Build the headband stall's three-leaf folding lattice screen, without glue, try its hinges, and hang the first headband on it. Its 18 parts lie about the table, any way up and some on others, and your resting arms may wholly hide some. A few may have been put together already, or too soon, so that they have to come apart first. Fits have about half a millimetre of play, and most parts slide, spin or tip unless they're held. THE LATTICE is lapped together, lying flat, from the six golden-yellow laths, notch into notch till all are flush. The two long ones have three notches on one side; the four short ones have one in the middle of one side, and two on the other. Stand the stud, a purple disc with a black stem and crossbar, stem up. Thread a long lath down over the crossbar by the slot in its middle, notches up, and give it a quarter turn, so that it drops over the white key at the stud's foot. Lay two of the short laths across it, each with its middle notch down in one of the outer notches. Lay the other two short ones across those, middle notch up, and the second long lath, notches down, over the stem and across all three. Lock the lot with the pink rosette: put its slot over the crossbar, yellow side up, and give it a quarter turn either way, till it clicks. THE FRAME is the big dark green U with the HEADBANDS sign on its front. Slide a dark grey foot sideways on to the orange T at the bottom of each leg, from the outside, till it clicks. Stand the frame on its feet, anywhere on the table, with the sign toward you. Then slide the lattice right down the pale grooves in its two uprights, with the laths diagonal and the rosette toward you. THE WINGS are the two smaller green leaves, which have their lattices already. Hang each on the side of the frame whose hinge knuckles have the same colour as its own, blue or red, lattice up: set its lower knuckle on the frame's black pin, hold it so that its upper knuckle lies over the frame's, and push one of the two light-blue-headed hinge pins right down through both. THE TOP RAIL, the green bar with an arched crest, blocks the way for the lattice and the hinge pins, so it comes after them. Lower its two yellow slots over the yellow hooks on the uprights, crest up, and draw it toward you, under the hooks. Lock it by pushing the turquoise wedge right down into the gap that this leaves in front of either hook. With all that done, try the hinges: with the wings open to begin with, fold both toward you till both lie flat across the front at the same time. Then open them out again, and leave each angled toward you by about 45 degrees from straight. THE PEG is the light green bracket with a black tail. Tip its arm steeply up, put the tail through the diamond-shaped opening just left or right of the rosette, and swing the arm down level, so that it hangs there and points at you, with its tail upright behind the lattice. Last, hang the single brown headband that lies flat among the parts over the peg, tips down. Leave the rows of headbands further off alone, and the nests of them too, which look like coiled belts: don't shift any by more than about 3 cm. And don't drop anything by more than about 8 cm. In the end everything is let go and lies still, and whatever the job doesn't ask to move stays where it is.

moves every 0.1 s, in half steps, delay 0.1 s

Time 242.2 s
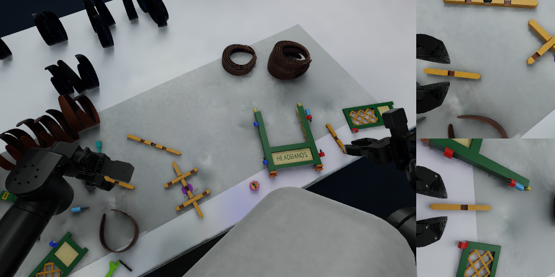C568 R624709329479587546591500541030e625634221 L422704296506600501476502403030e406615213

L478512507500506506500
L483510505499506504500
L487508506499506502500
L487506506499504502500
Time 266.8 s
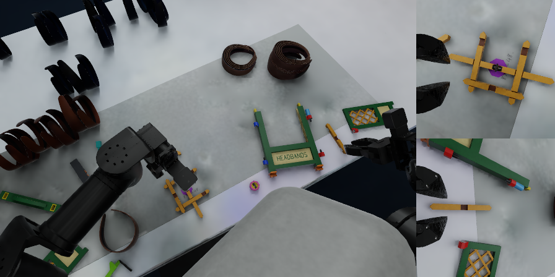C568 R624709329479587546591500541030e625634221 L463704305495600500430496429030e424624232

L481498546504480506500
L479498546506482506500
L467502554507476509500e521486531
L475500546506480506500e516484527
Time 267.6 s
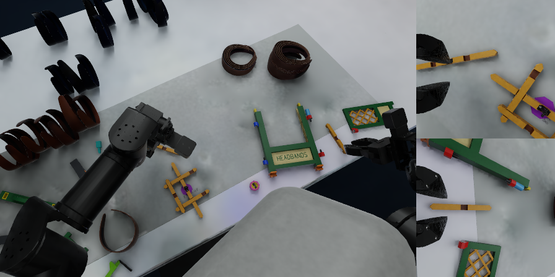C568 R624709329479587546591500541030e625634221 L451705324483598505455497411030e432622242

L482510527506490506500
L484510520504492506500
L490508516503494503500
L491506514503494503500
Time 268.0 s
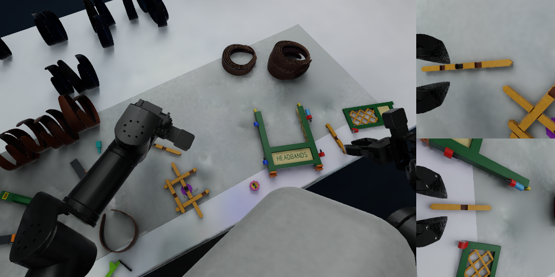C568 R624709329479587546591500541030e625634221 L447706329479597507462498408030e436621244

L491504512
L494504511502496501500
L495504509
L497504509501496503500
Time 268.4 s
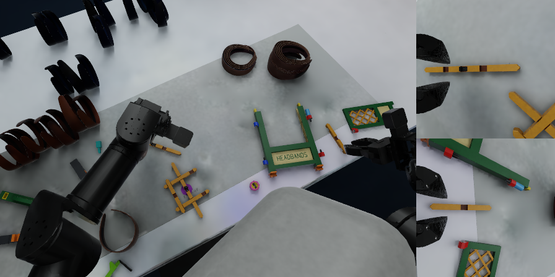C568 R624709329479587546591500541030e625634221 L445707331477597507465499406030e438621245

L497502509
L497502508502498501500
L499502504
hold
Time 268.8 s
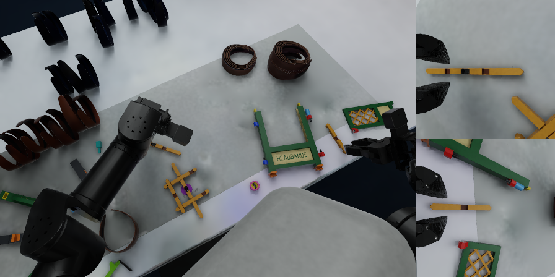C568 R624709329479587546591500541030e625634221 L444708332476597508467499406030e439621246

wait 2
R497506503
R495512507
R495516509
R497514509
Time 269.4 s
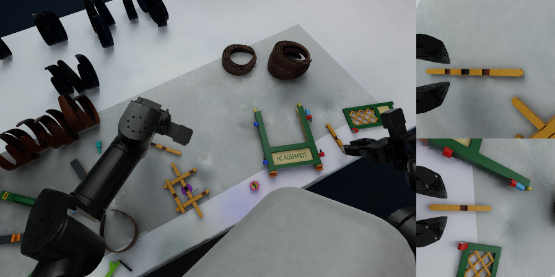C568 R623710329479587545591500541030e625634222 L444708332476597508467500406030e439621246

R497512509
R498510510
R499508508
R500508506501502498500
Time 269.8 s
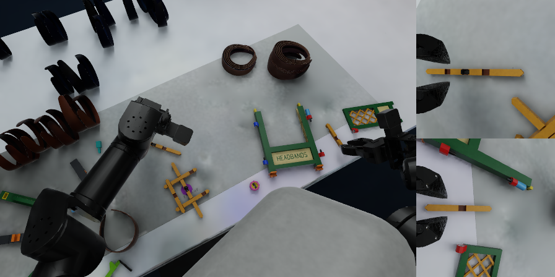C568 R622713330479587545591500541030e624635223 L444708332476597508467500406030e439621246

R498508506
R496508505
R499508504
R499508504
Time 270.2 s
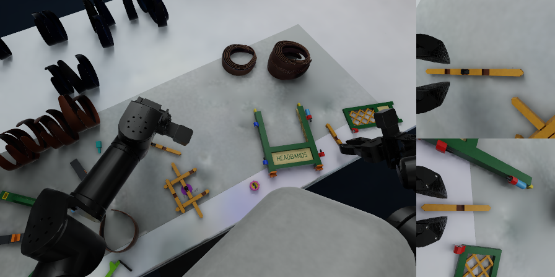C568 R622714331480587546592500540030e624636224 L444708332476597508467500406030e439621246

R498508506
R498508506
R500506506
R500506506
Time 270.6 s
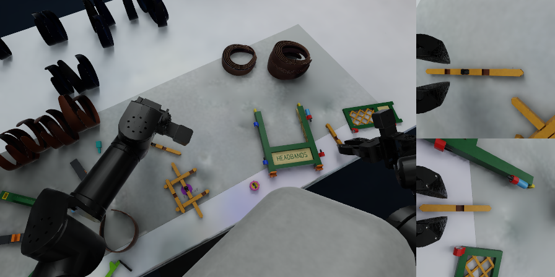C568 R622716332480587546592500540030e623637224 L444708332476597508467500406030e439621246

R500506506
R498506506
R498506506
R500504506500502500470
